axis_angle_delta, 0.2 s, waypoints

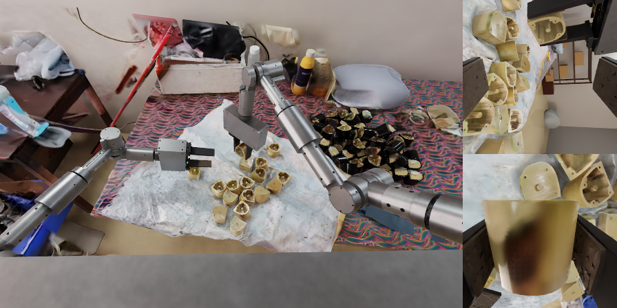R 556 -54 122, -7 1 -100, -71 -70 4, 46. L 519 63 135, 4 -98 -18, -13 -18 97, 78. Base. Camera 87 -3 758, 59 -1 -81, -2 -100 0

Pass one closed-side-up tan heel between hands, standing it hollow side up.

right position: -1.5 1.4 0.7; rotation: -0.09 -0.12 -0.99 8.3; gripper: 0.1
left position: -0.1 -0.3 0.1; rotation: -0.72 0.62 0.31 3.1; gripper: 7.8
base: 0.0 0.0 0.0
